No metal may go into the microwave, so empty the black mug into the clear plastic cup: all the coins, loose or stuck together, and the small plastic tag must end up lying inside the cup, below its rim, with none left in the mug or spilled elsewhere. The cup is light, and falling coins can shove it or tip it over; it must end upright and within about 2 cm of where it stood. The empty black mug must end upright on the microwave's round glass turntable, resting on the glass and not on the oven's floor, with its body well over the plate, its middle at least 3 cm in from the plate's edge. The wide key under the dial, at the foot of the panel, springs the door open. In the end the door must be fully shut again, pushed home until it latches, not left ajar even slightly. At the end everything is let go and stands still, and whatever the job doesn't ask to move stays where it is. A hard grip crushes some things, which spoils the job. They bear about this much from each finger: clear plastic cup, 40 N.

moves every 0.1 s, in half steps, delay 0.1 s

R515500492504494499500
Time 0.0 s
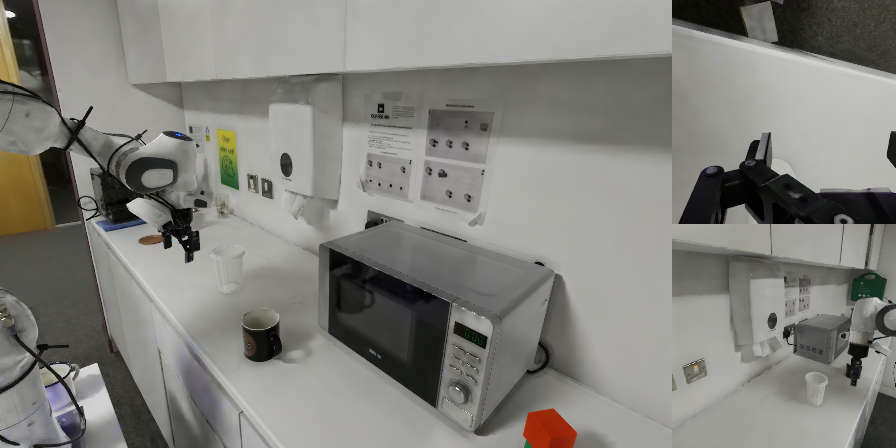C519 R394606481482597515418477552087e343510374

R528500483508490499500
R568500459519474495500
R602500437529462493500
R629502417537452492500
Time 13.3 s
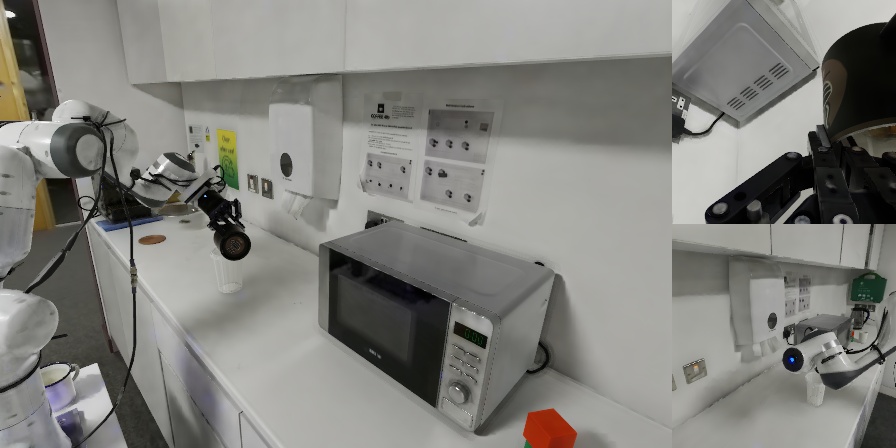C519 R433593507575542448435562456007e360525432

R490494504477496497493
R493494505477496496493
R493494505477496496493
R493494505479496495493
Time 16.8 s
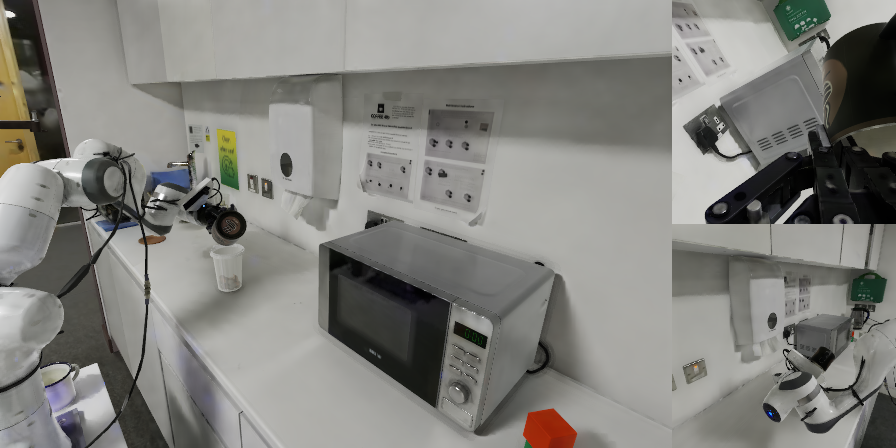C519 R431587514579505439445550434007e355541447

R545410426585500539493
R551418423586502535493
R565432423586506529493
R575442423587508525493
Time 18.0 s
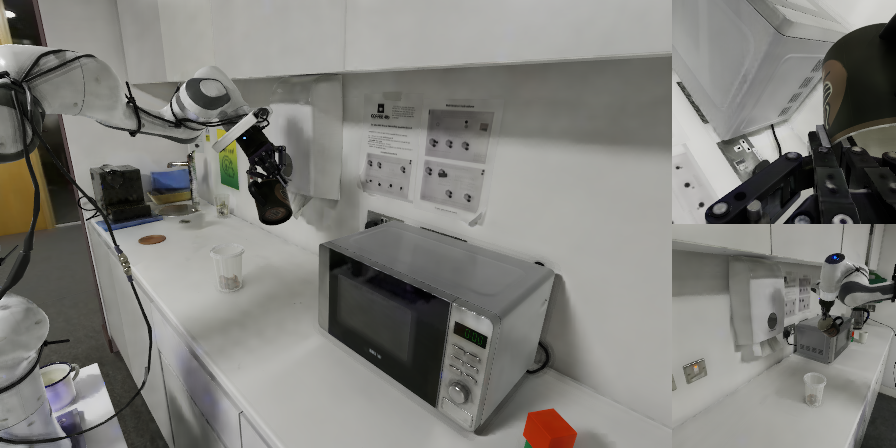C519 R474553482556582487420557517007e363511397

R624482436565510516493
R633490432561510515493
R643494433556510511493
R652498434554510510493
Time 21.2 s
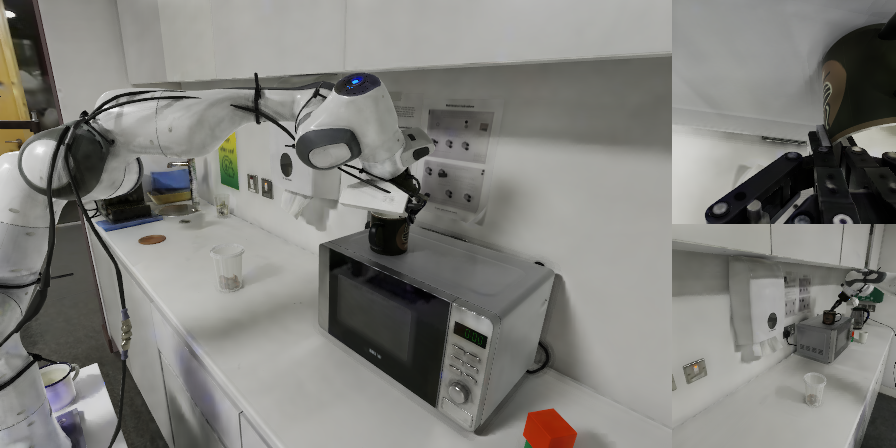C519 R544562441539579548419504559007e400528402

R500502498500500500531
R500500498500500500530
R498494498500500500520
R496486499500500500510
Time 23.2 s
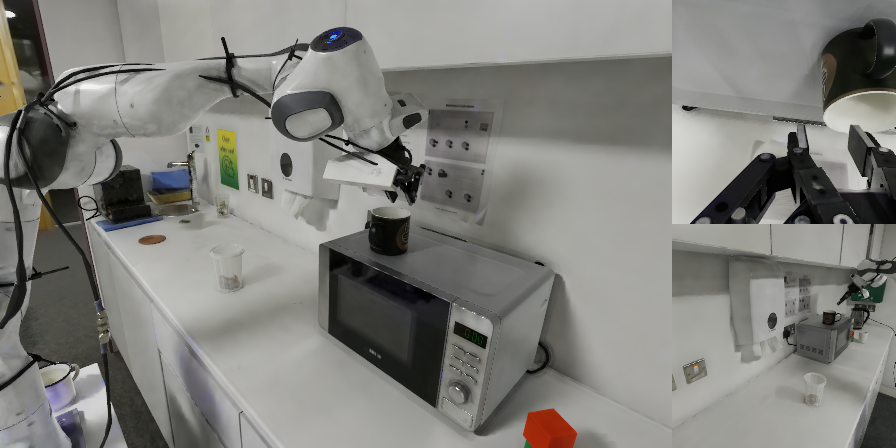C519 R536546424543576549421504562031e390520394

R421570361517506489495
R449592370517504489490
R477606380517504489494
R514620386515502490489
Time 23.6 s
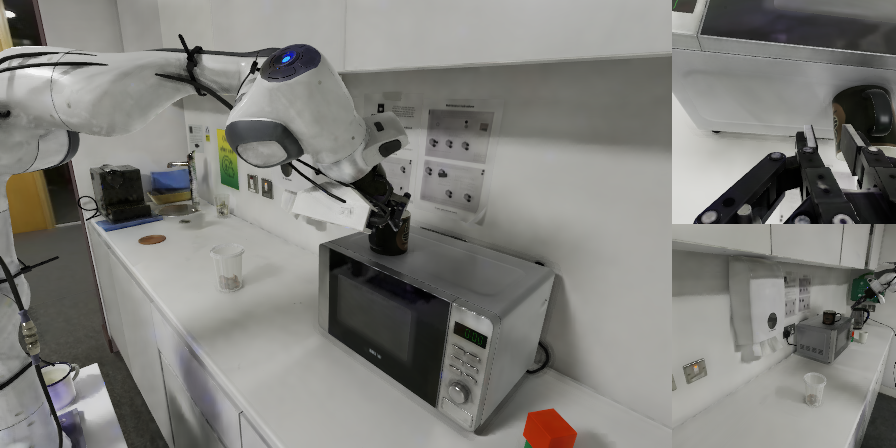C519 R527556403546570554423501564021e381515386

R543630388513502490494
R567636386509502491490
R581642386507502493495
R588644391505500493488
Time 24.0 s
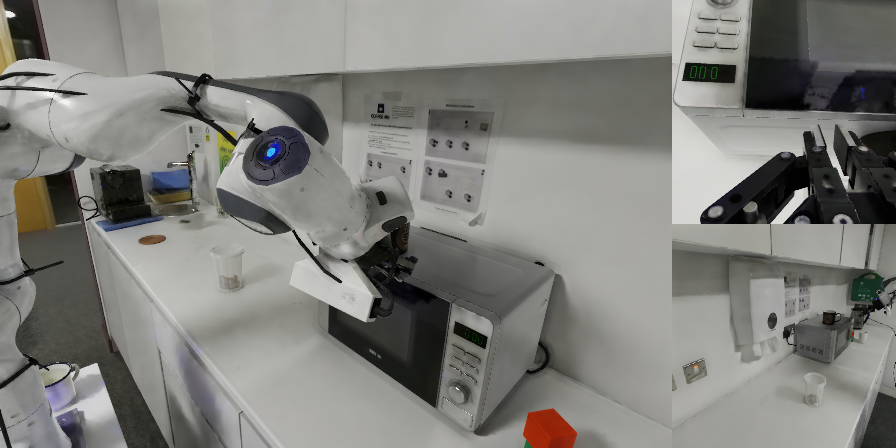C519 R532575387549564559424499565009e387518384

R595642394505498493493
R595646410503492493492
R593654425503490493500
R587666450503484491500
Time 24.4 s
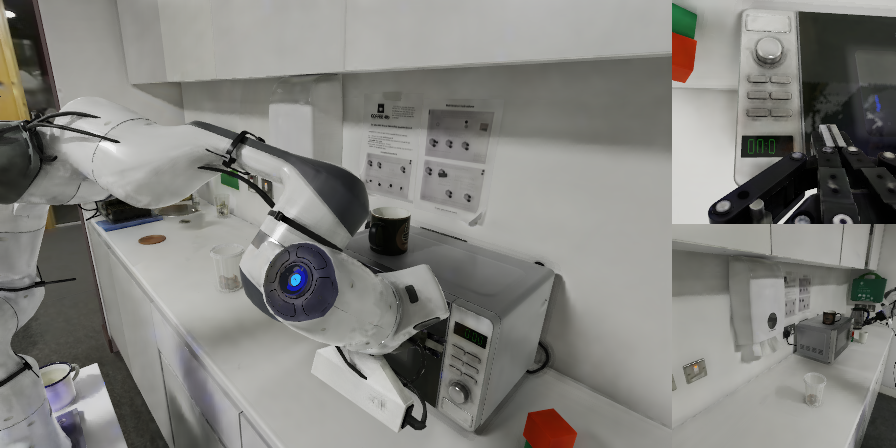C519 R541595372549560562423498564001e403528382

R582676469503480491500
R575664490501482494500
R571648503501484494500
R566618518499490494500
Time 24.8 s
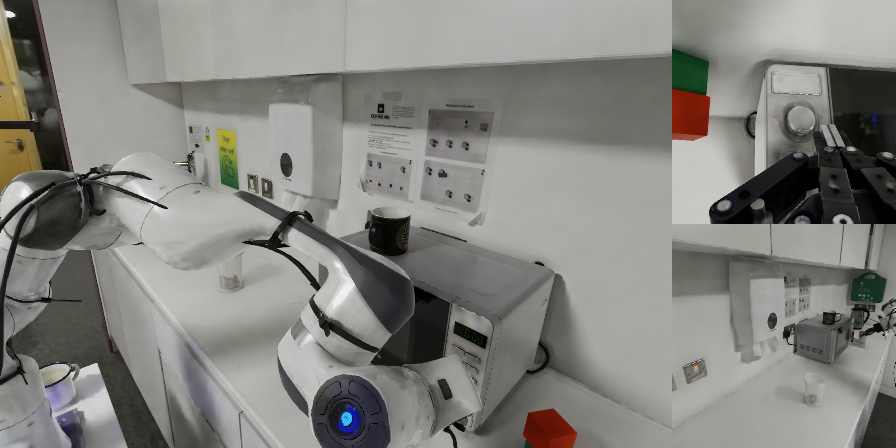C519 R549620370545558568418497557001e417543378

R559594527499492494500
R553568530497496494500
R551554528
R550538524
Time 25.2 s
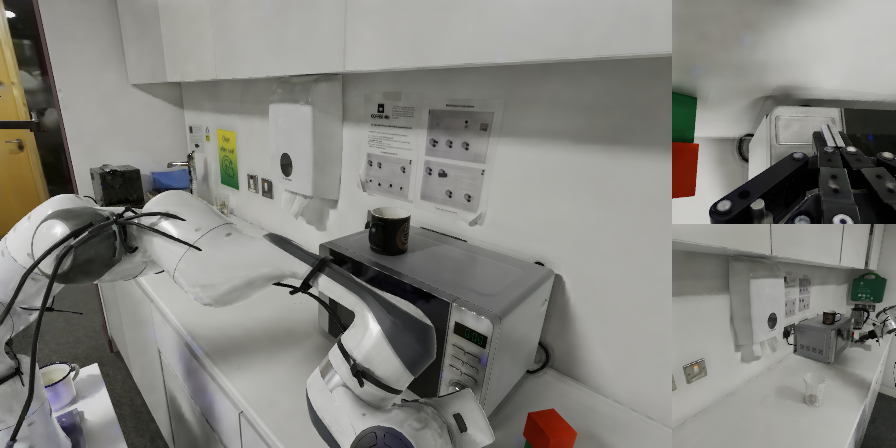C519 R554632375543557570416497554001e424553377

R550528521
R548522521
R546518519
R541518516
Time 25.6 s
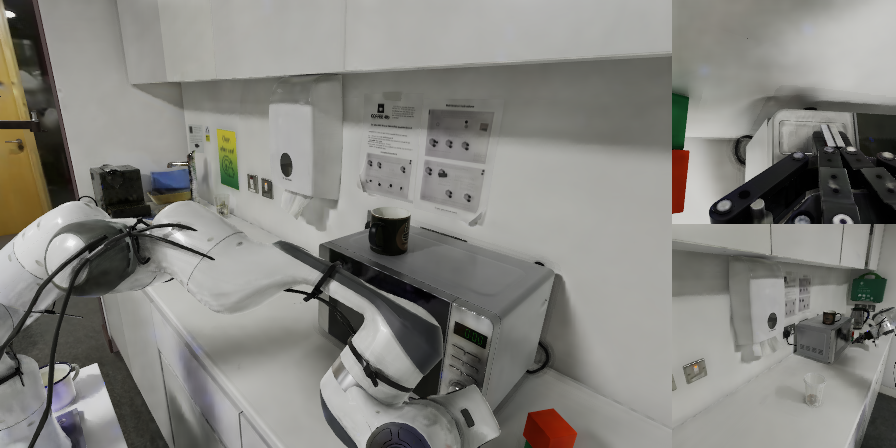C519 R558633380543557570415499552001e426557377

R534518511498506500500
R530518507498506500500
R527516506498506500500
R527516506
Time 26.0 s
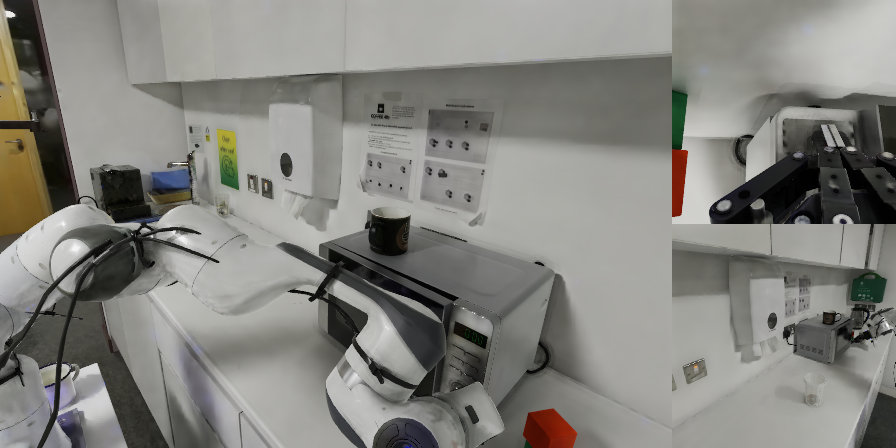C519 R560633380543557570415499552001e426558377

R525516504
R523514504
R517510505
R509506507
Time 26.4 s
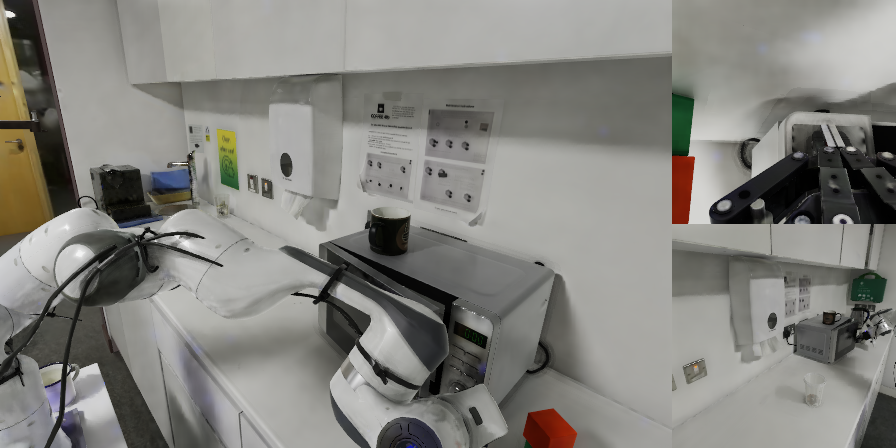C519 R562635380544558569416499554000e427560377

R507500509
R507498509
R507498509
R507498509
R507498509
R507498509
R507498509
R507498509
R507498509
R500496498
R492496489
R476484463
R458474438498502500500
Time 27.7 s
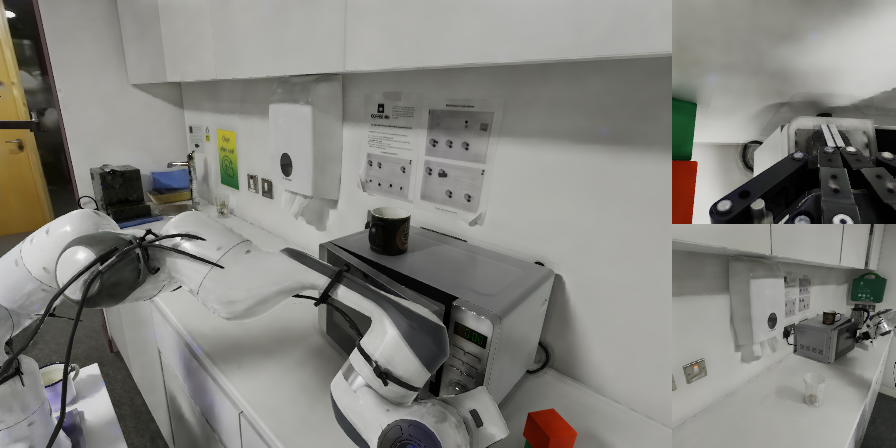C519 R562636379544558569416499555000e427560377

R455430432494508503500
R452386441491512507500
R453344461486516512500
R454322475483520519500
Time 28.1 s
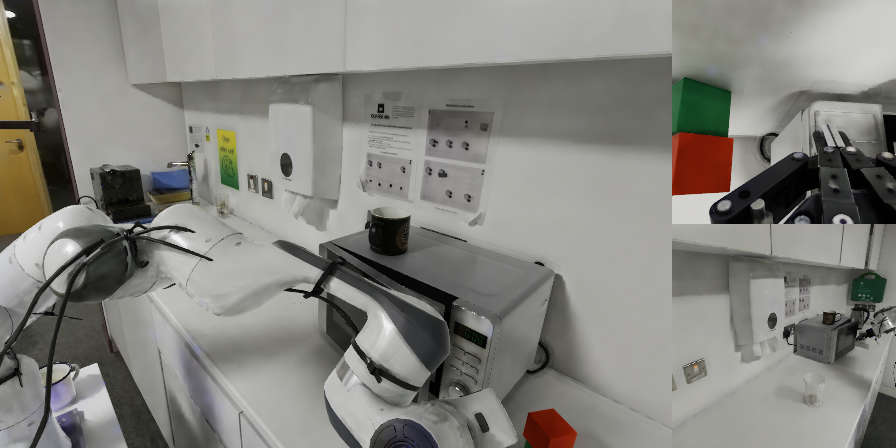C519 R562624370548560564420500560000e424554376

R455318483479524522500
R455322485479526522500
R461336494473526520500
R468344501468524517500
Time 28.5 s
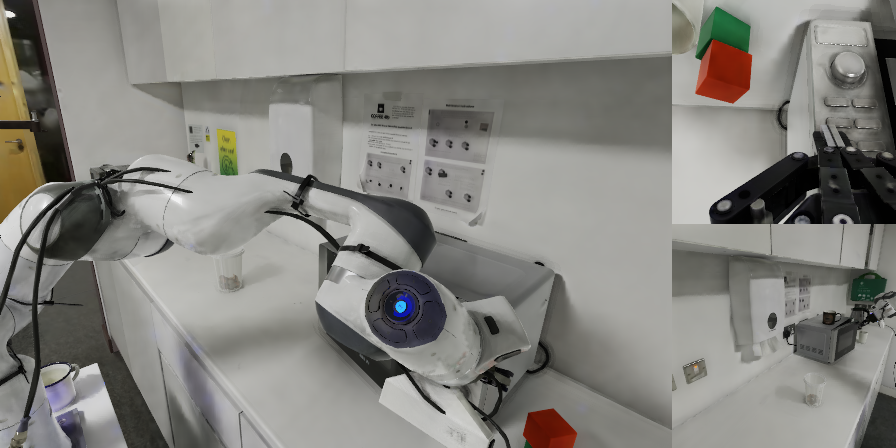C519 R561594370550570552427501568000e418543381

R482356525456520515500
R493364548447516512500
R481402570443514511500
R464438583441512509500
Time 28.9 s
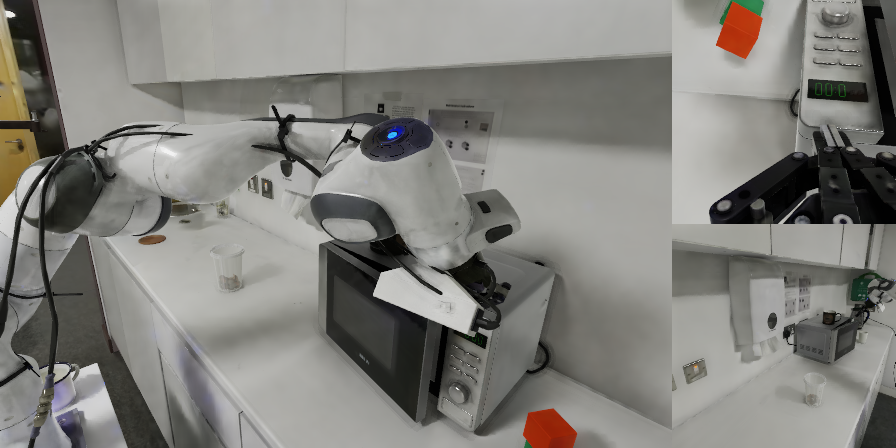C519 R561572379549581531432514572000e412537390

R439492578449510508500
R418528570457510509500
R418564531473508508500
R421588498485506508500
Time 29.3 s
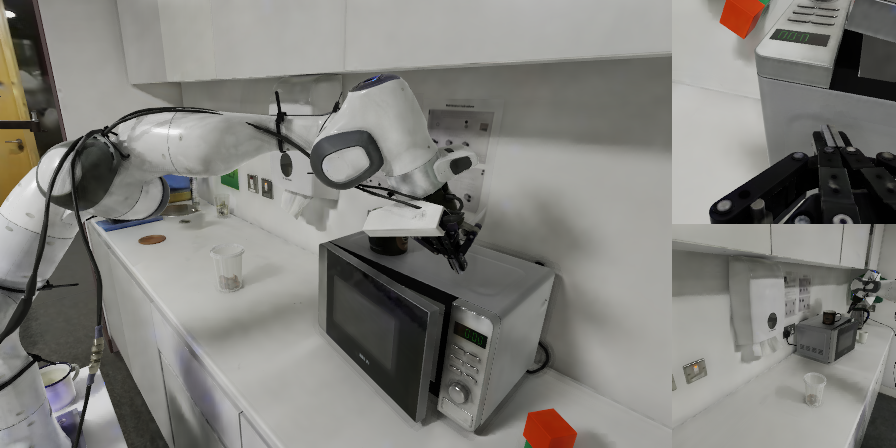C519 R557570398550586507435531569000e407534401

R432600468495504509500
R438606455497502509500
R433588448500502510500
R421572450502500512500
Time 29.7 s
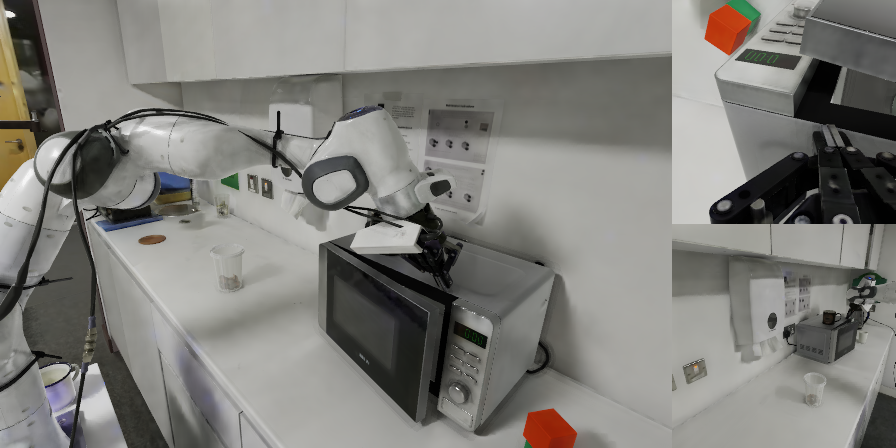C519 R555579398552585504438534571000e403531406

R394572434503502518500
R372568421505502519500
R500500500500500500500
R500500500
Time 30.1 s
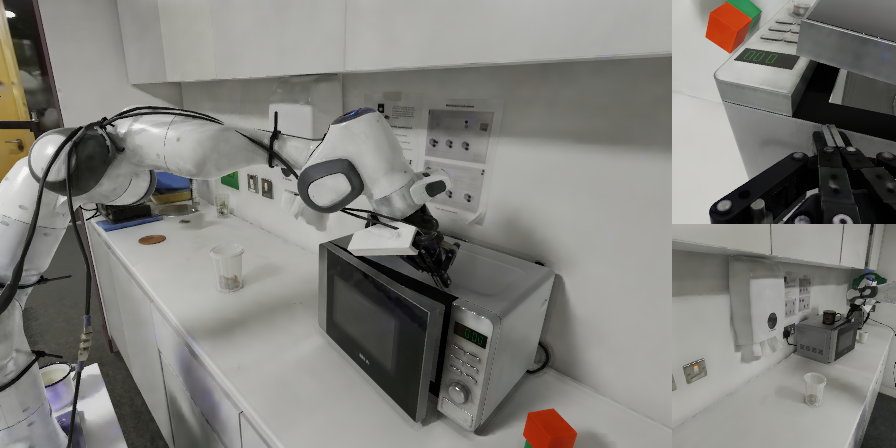C519 R554579397552585505439534571000e402530406

R503496506
R499502494
R495508481
R492510475
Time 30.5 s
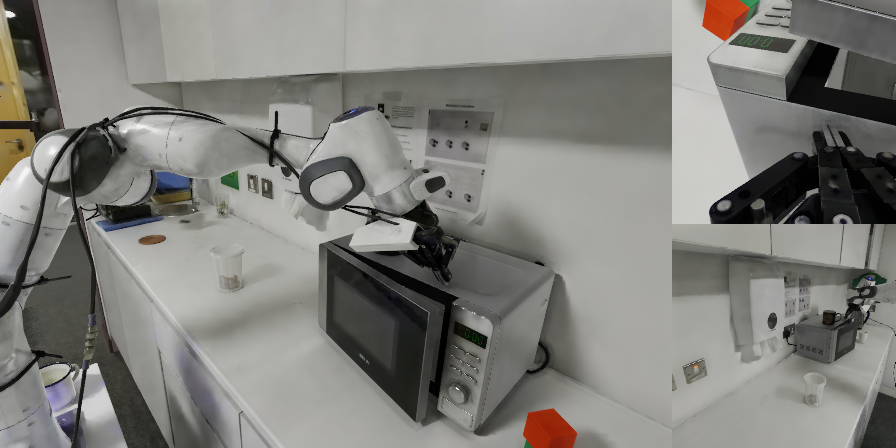C519 R556577401554584506439534571000e402531406

R490510473
R490508475
R489508481
R489508492
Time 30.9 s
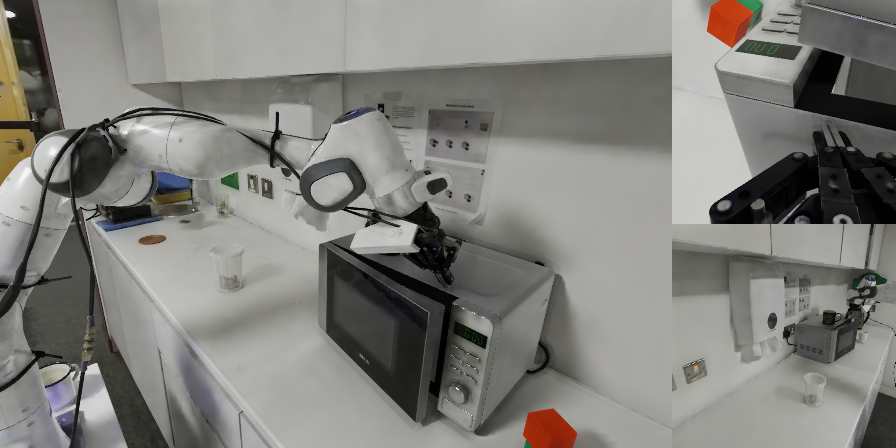C519 R556578398554584505440534572000e402531406

R488506498
R488504502
R490502502
R492500503
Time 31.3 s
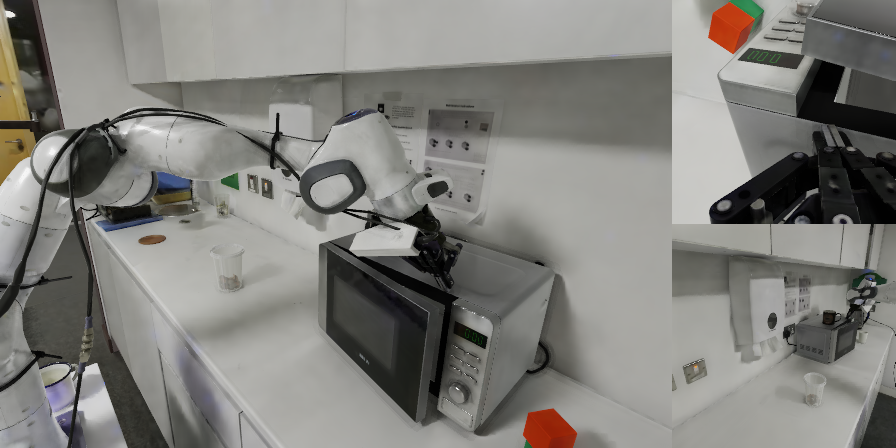C519 R556579398553585504439534572000e402531405

R492498503
R493498505
R493498505
R494498503
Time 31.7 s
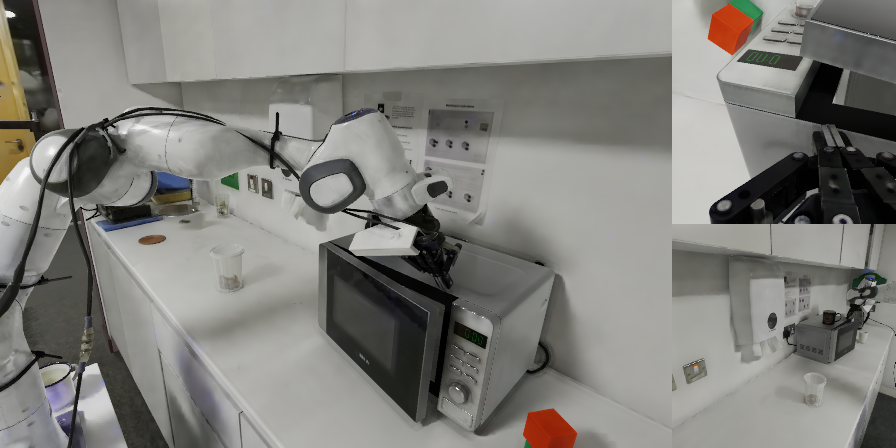C519 R555579398552585504439534572000e402530405

hold
hold
hold
hold
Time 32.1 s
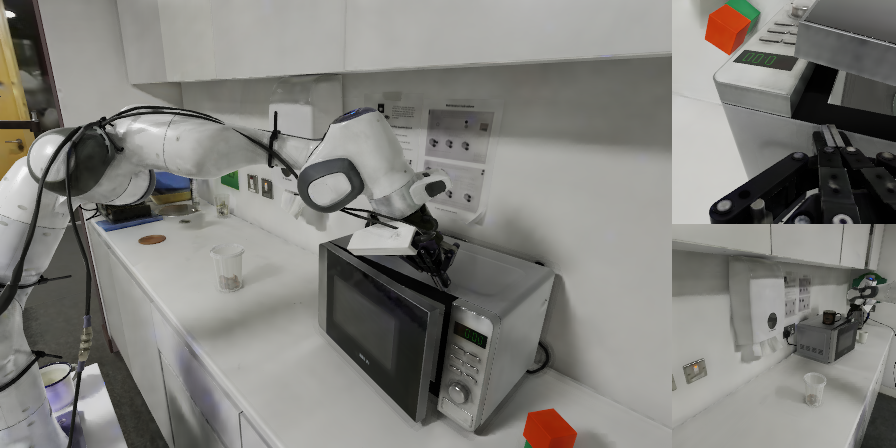C519 R554579398552585505439533572000e401530405

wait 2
R499496496
R495490493
R483484482498500502500
R471478472499500504500
R460484464498500511500
R451492457498500514500
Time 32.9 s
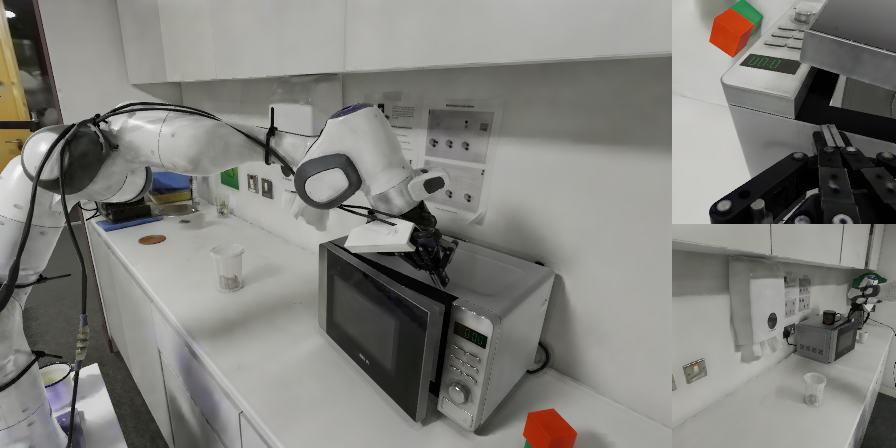C519 R552576395551586504438533571000e400528404

R462514465498500512500
R474536476497500509500
R488556488
R497566494
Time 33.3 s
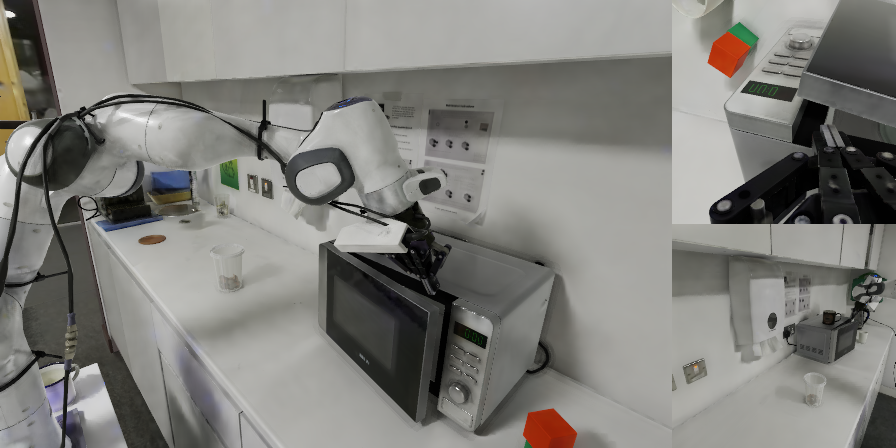C519 R546580391545589504435529570000e398526402

R494558491
R491550483500504498500
R470530464504506499500
R446510452506508501500
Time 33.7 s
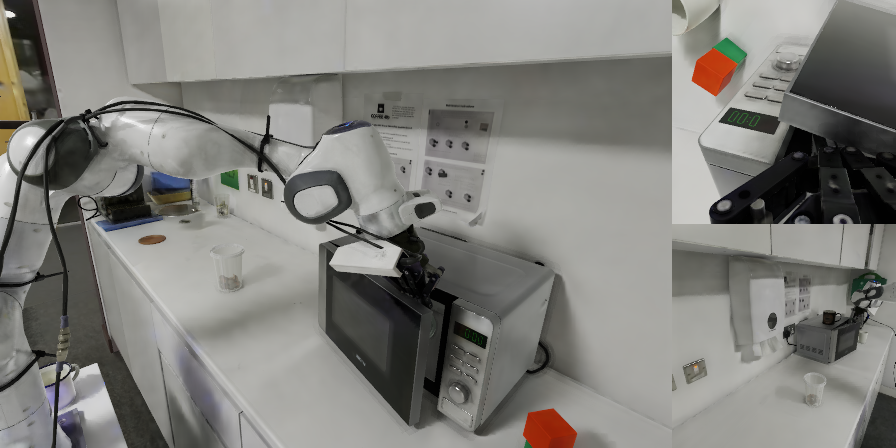C519 R544588391544590503435529570000e396525402

R407504434509512505500
R376502422511514506500
R351500428513516508500
R339498440518518509500
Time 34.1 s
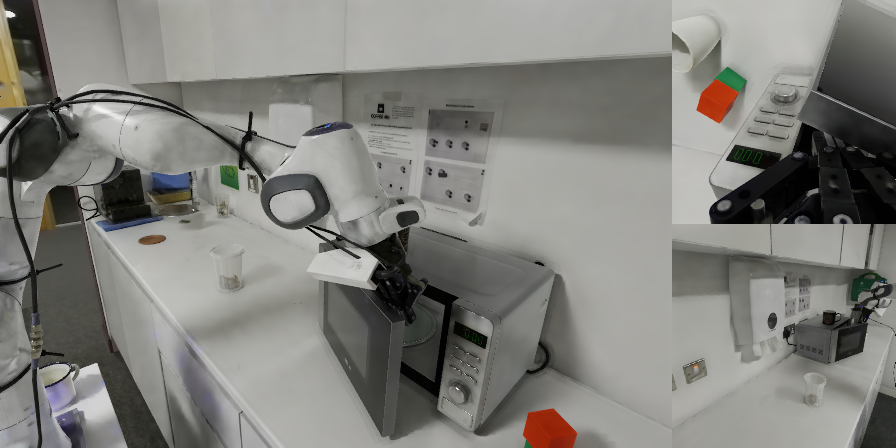C519 R531588380540591503437525574000e386519395

R334498459520518509500
R336496473521518507500
R332494488523518506500
R327492497523520506500
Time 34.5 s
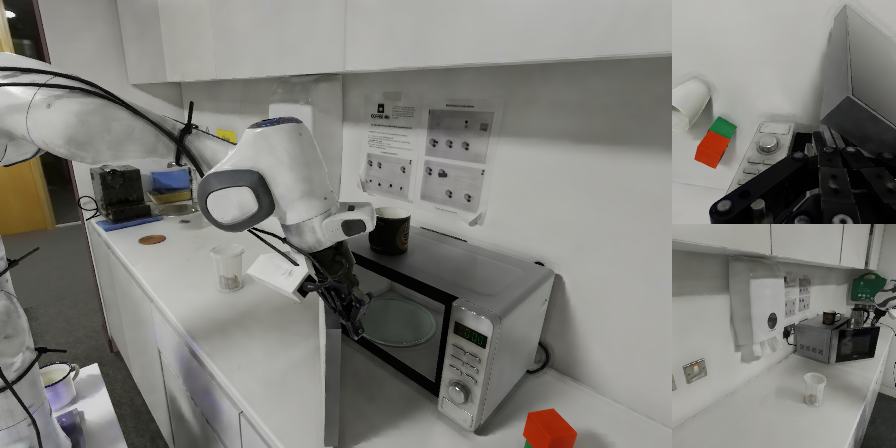C519 R507589374534594504441518579000e367512378

R318490513524520508500
R312488517522522511500
R320486524520524511500
R328488529518524511500
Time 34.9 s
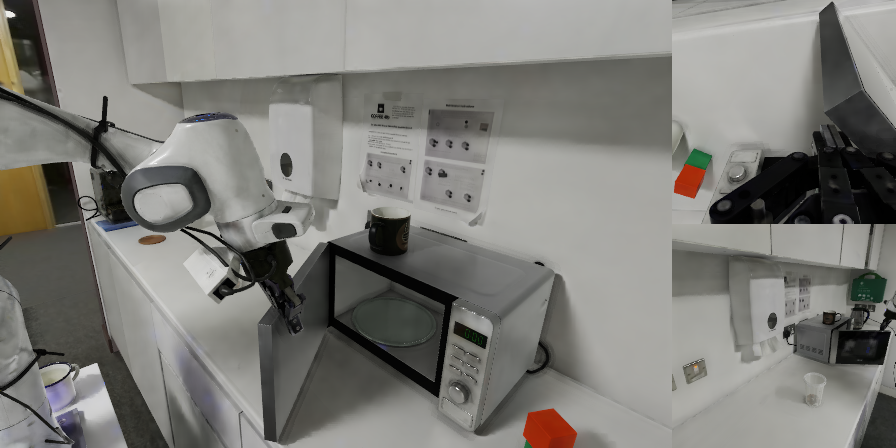C519 R481588378528595511445507583000e345513361

R351492530513522508500
R369496529509520505500
R398492522507516503500
R422488516506514501500
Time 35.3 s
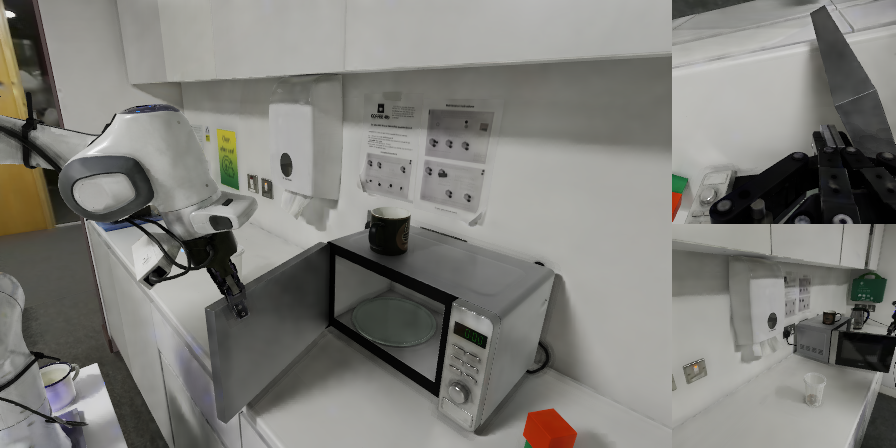C519 R460587386526596514448502585000e327519354

R471450494508510497500
R512414474509508494500
R557402479513502492514
R590400492517496489507
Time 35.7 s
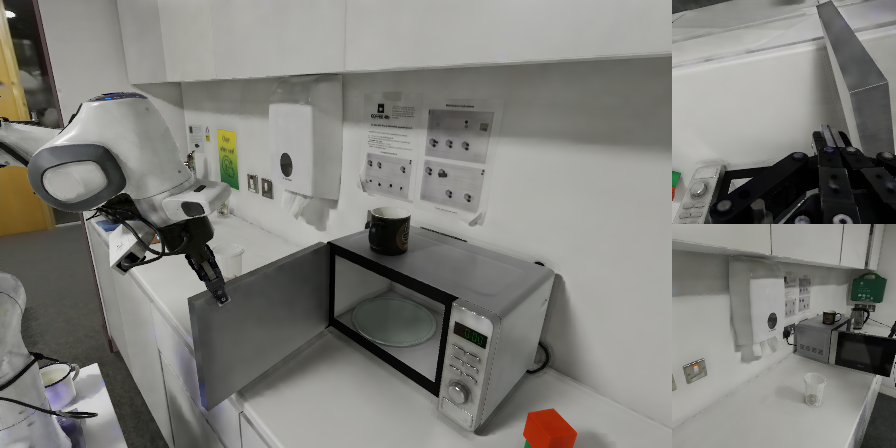C519 R457579387530594517447502585003e321523350

R626422531522486486515
R655444559526482484506
R680460575527480482520
R691468579527480480511
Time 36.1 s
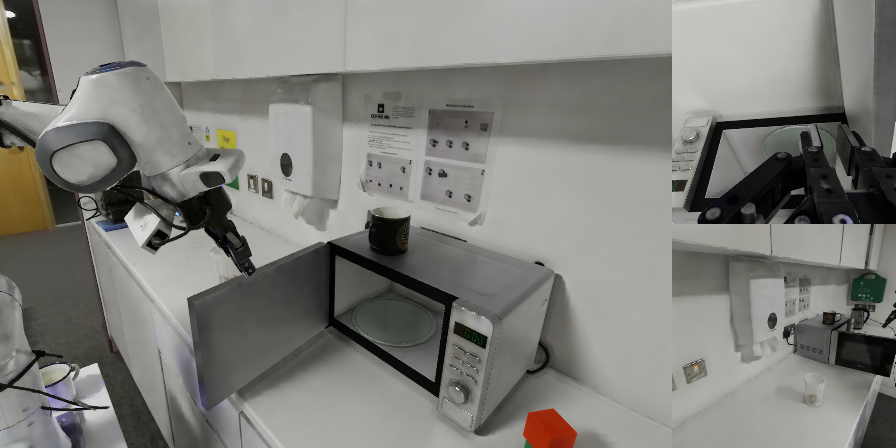C519 R471569396536587532436498577020e331521349

R694468577525480478521
R693464571523480476511
R686462564521484477520
R679460557519486477510
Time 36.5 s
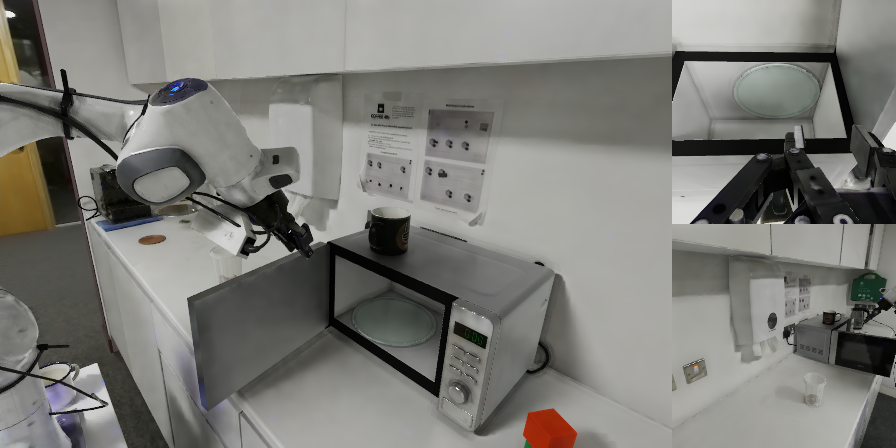C519 R493567412539577551425495565041e351517351

R663458545515490477515
R647456536511492478506
R618456516505498481507
R594454503503502483500
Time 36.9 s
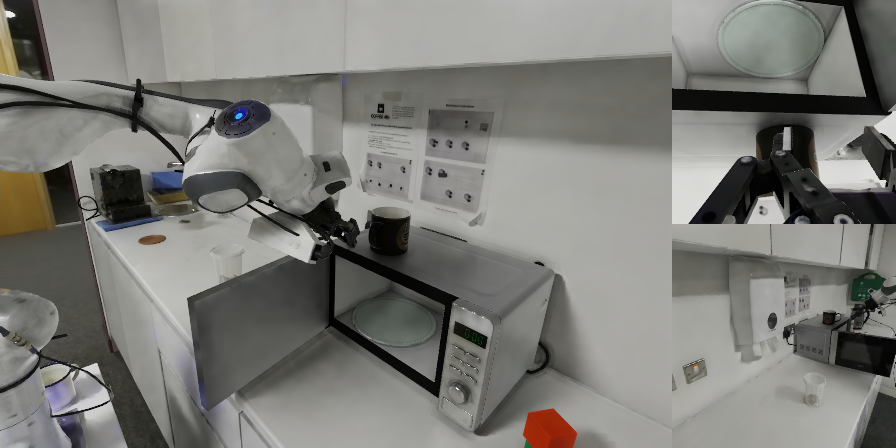C519 R509566423538569562418495557057e367516356

R569454487500506488500
R553456477500508490500
R544458473499508492500
R538460474499510492500
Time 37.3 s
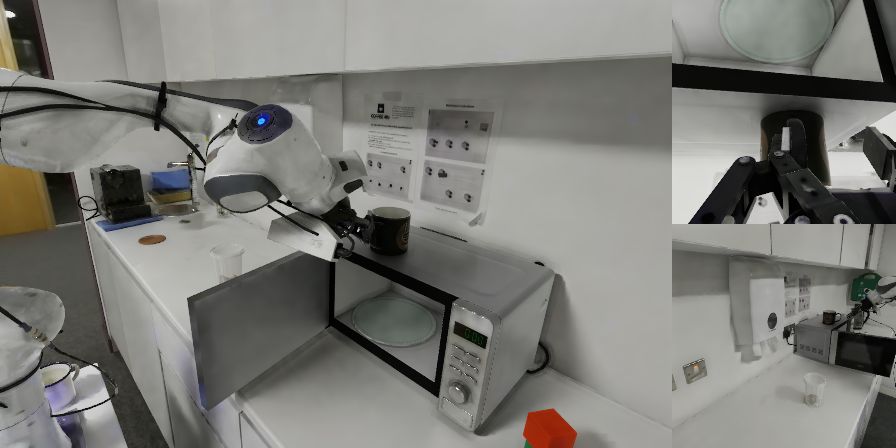C519 R514565424539567563417496555058e372516358

R534462474499510492500
R533462477499510494500
R531468479497508494500
R522480484497506496500
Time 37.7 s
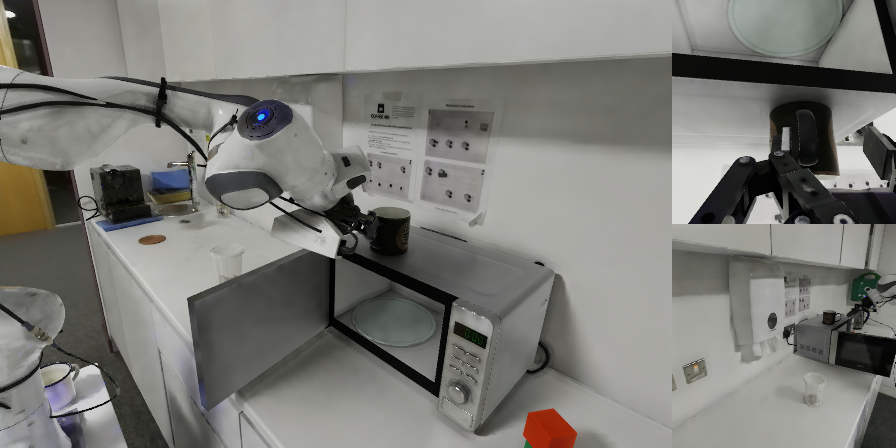C519 R517562422542566562418498558058e373516360

R511492494
hold
R498504500
R496504501
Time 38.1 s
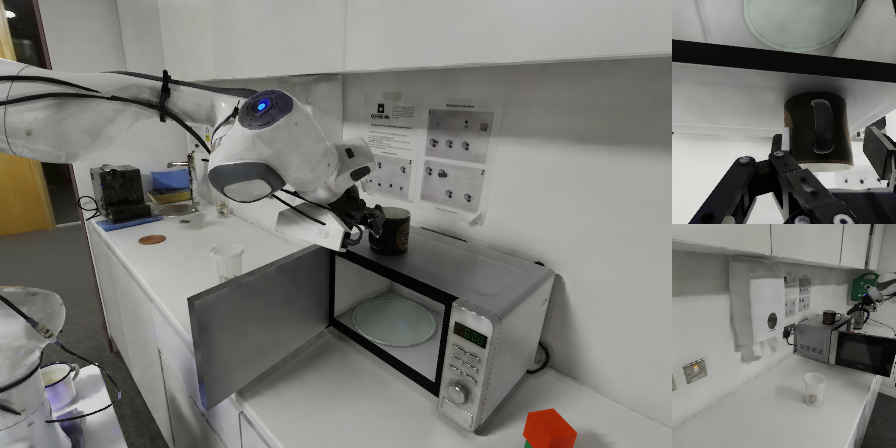C519 R519560421544567560419500559058e373515362

R496502499
R496502501
R494502501
R494500503
R496500503
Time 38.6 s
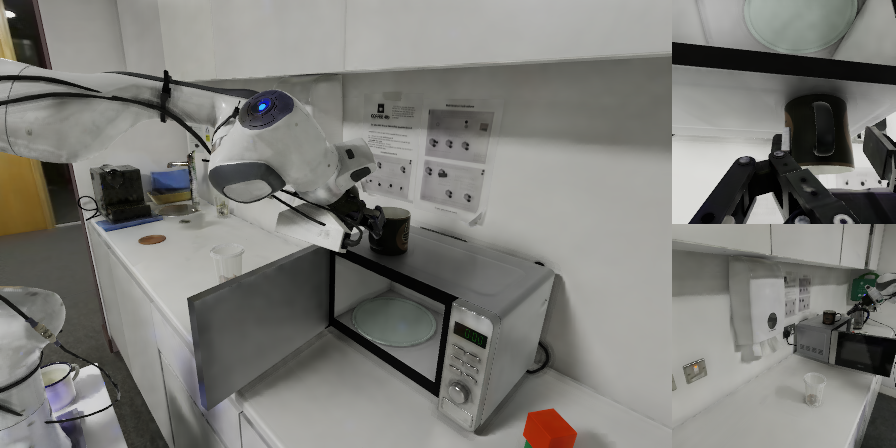C519 R519561421544567560419500559058e373515362

hold
hold
hold
hold
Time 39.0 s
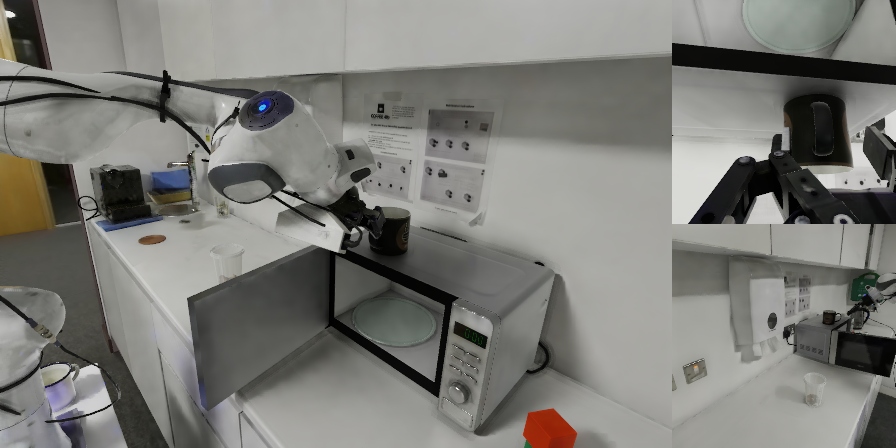C519 R518561421543567561419499559058e373515362

hold
hold
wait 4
R505510507
R511518517
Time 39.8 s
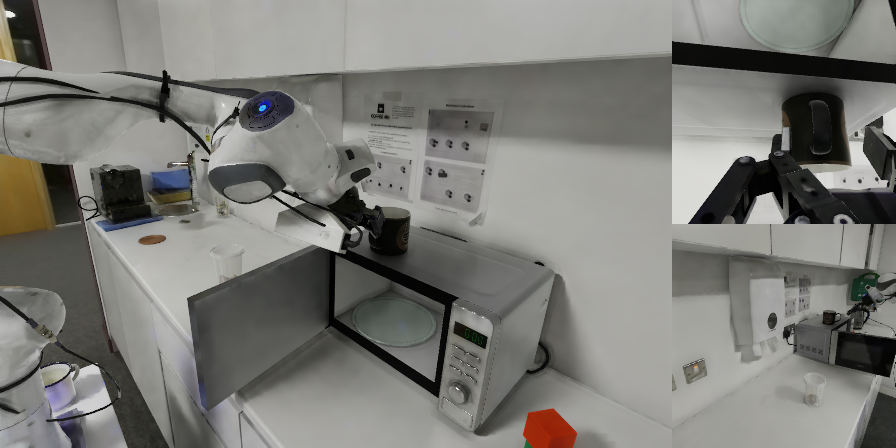C519 R518560421543566561419499558058e374515362

R524536537
R539552553499500496500
R546556560
R548554559501502494500
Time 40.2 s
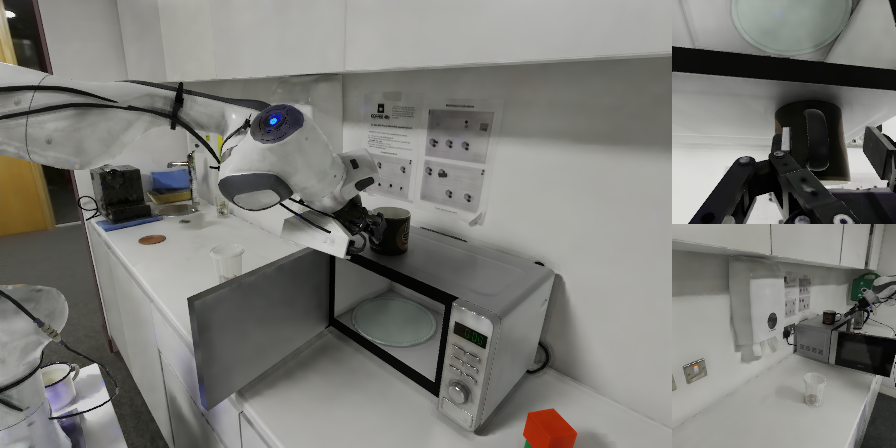C519 R521567429542567562418498557058e378517363

R544542546
R541532530
R536520512
R533508503
